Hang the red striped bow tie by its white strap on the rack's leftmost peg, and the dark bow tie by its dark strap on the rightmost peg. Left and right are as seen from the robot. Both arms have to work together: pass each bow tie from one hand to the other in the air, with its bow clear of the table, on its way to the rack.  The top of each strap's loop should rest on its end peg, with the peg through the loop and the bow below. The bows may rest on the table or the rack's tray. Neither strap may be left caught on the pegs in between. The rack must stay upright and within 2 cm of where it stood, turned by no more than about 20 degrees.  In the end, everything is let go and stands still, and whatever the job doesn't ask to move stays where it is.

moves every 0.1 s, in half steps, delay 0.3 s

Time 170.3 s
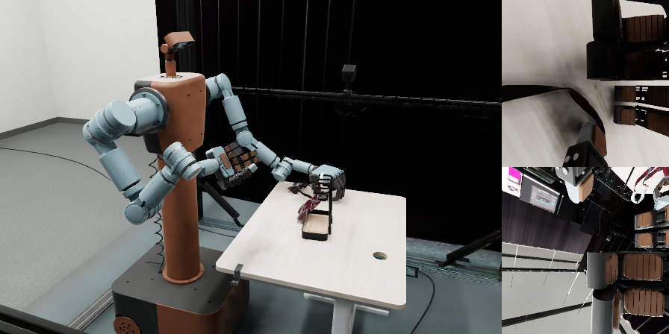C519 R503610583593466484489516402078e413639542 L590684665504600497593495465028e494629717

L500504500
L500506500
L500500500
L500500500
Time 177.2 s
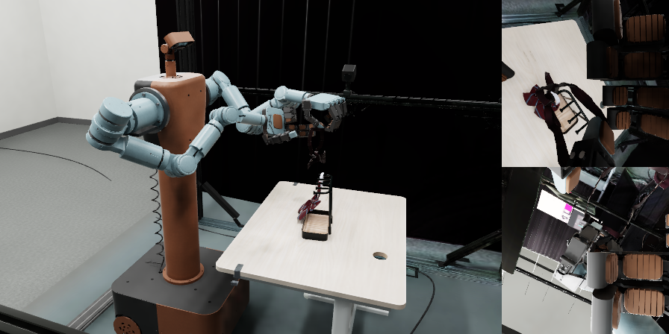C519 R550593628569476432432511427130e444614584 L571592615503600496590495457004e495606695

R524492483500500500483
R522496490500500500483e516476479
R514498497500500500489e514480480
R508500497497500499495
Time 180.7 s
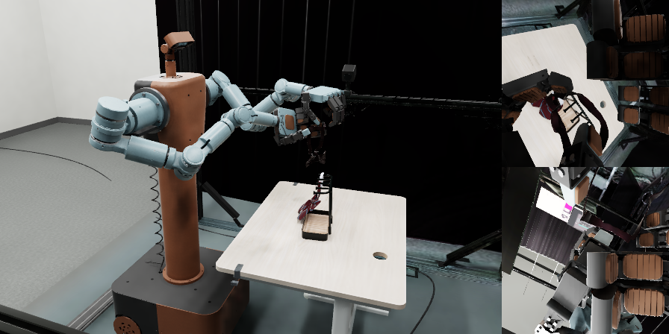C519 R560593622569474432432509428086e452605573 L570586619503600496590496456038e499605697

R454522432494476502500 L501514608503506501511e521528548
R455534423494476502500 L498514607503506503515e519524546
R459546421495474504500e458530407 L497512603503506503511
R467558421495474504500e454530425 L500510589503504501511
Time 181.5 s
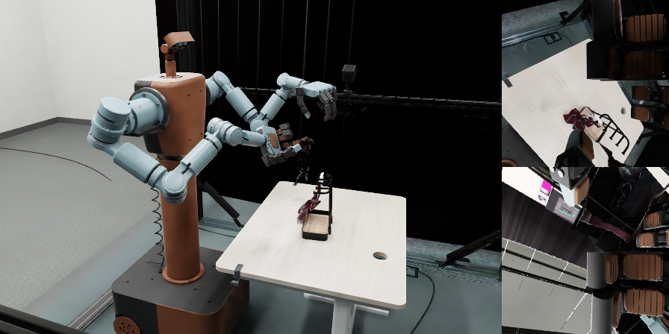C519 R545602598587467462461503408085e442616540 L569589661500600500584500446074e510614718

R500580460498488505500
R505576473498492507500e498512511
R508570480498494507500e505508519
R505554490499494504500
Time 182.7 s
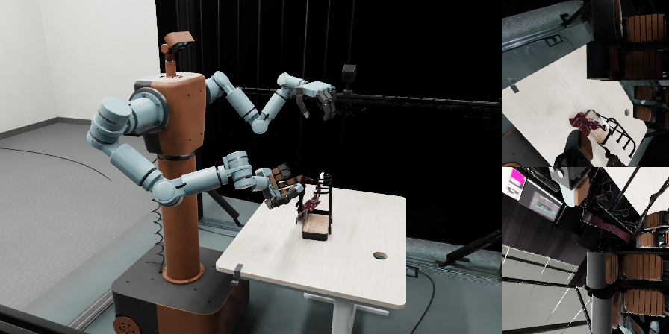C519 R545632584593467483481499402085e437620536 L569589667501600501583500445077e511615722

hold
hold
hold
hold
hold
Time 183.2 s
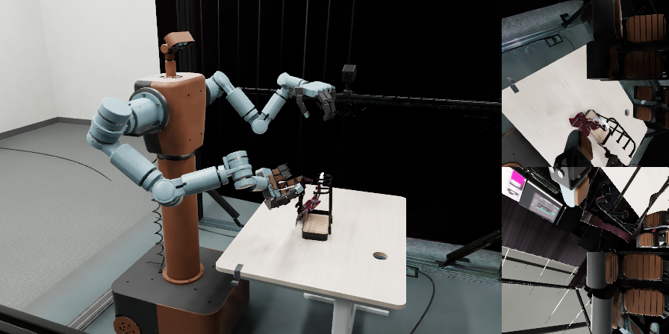C519 R545633583593468482481499402085e437619536 L569589667501600501583500445077e511615722

R506506498
R511510496
R521516494501498504500
R531522491
R530526494503500503500
R522530496503500503500
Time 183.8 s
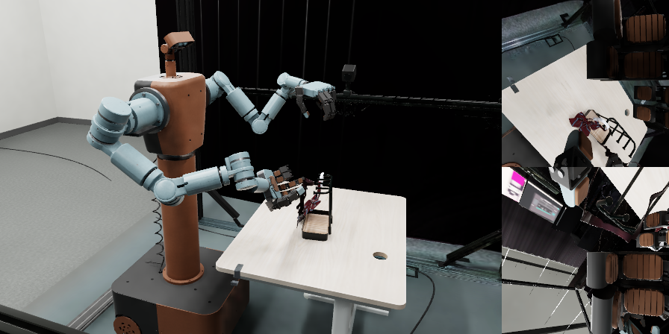C519 R547634582593469483481499402085e439618537 L569589667501600501583500445077e511615722

R514530497503502501500
R508530499504504501500
R509530501504510499500
R511528500501516497500
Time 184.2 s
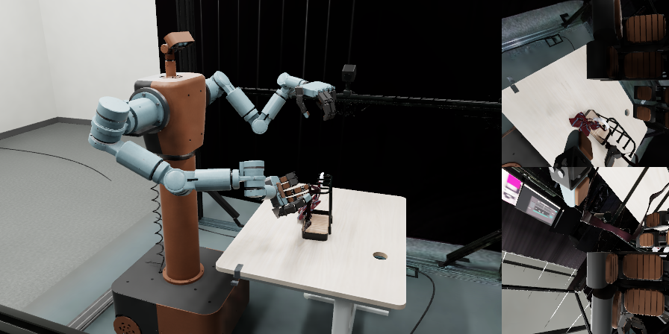C519 R552640581594470483482500402085e445613541 L569589667501600501583500445077e511615722

R510524503501518497500
R512520504501520497500
R510514505501516497500
R506510504499510498500
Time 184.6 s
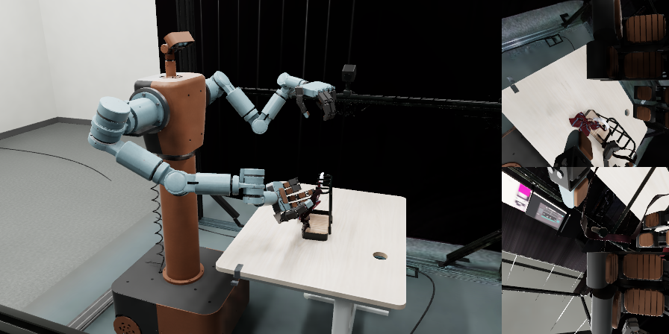C519 R554646580591469473473502404084e444615544 L569589667501600501583500445077e511615722

R503504501
hold
Re499506509
Re499506509
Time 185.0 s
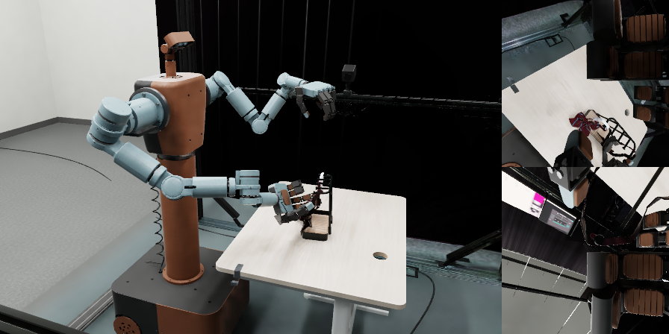C519 R557648581587467464463503407084e441620546 L569589667501600501583500445077e511615722

hold
hold
hold
hold
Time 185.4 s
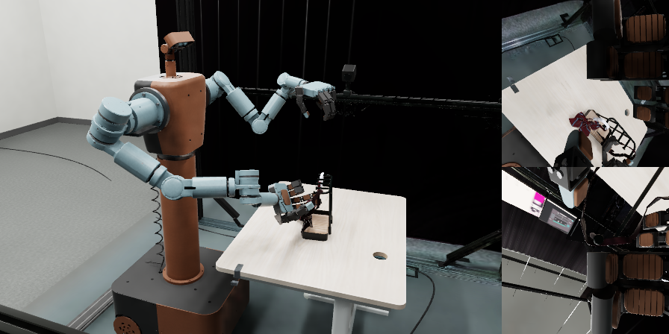C519 R557648581587467464463503407084e441621547 L569589667501600501583500445077e511615722

hold
hold
hold
R500500500500500500527
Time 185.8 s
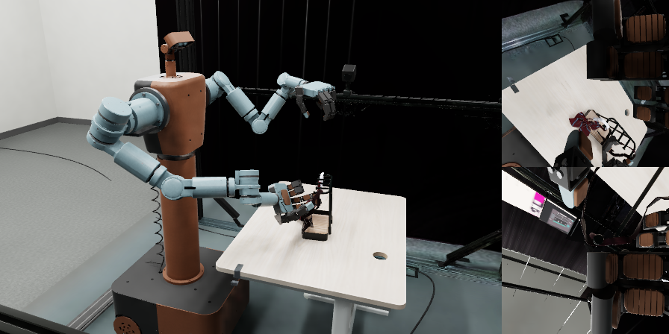C519 R557648581587467464463503407084e441621547 L569589667501600501583500445077e511615722

R500500500500500500527
R500500500500500500512
hold
hold
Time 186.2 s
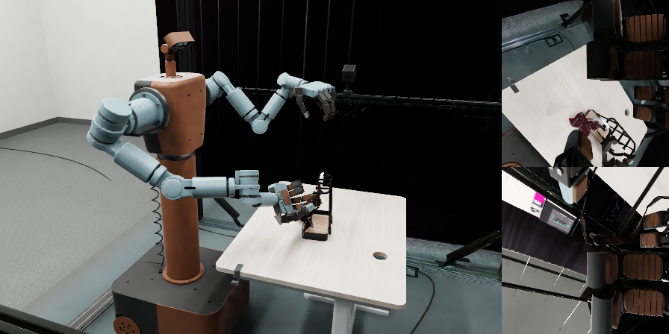C519 R557648581587467464463503407096e441621547 L569589667501600501583500445077e511615722

hold
hold
R500500500500500500515
R500500500500500500515
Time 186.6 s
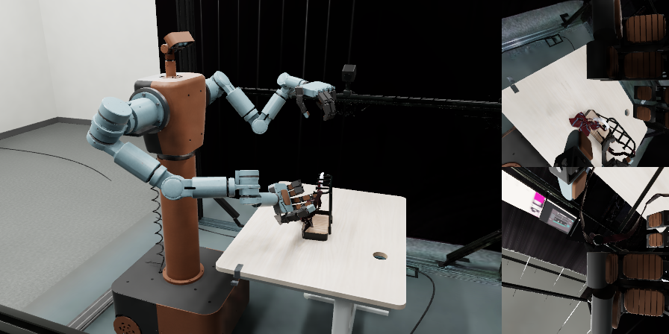C519 R557648581587467464463503407101e441621547 L569589667501600501583500445077e511615722

R500500500500500500507
hold
hold
hold
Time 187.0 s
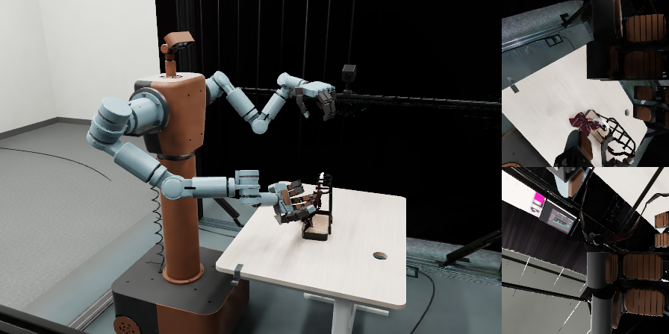C519 R557648581587467464463503407115e440621547 L569589667501600501583500445077e511615722

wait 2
R487500505
R476502509
R457502516
R443500519
R434488500
R431476480
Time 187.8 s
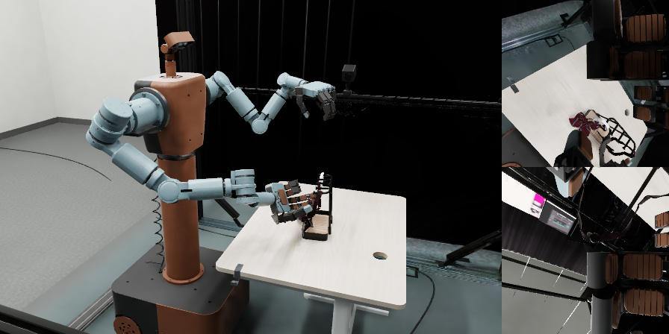C519 R553648583588468464463503407115e436624546 L569589667501600501583500445077e511615722

R429462458
R426454444
R436458447e444514469
R445464454e455512480
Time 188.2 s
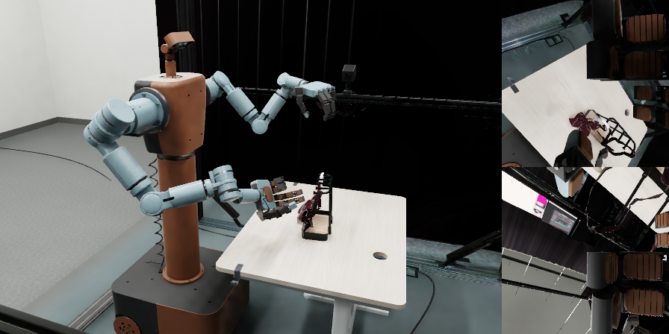C519 R539644581588468464463503407115e423632540 L569589667501600501583500445077e511615722

R467478474
R487490488
R497496497
hold
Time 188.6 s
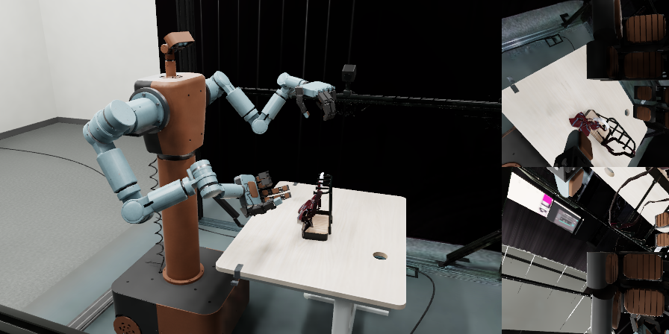C519 R527636571587467464463503407115e412634533 L569589667501600501583500445077e511615722

hold
hold
hold
hold
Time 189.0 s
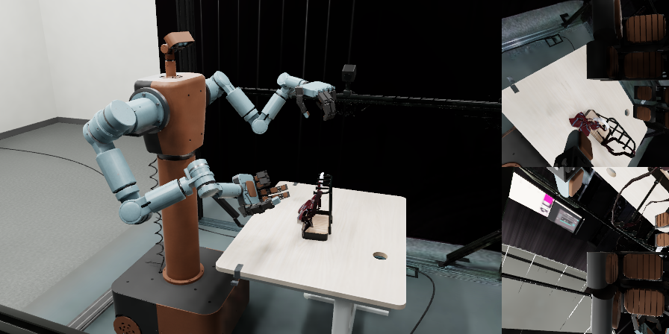C519 R526635570587467464463503407115e411634532 L569589667501600501583500445077e511615722

hold
hold
hold
hold
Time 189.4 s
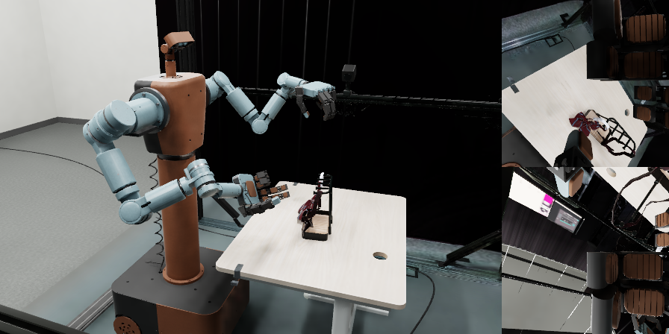C519 R526635570587467464463503407115e411634532 L569589667501600501583500445077e511615722

hold
hold
hold
hold
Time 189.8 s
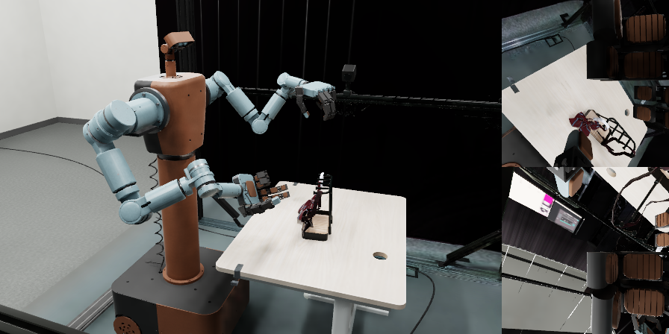C519 R526635570587467464463503407115e411634532 L569589667501600501583500445077e511615722

done
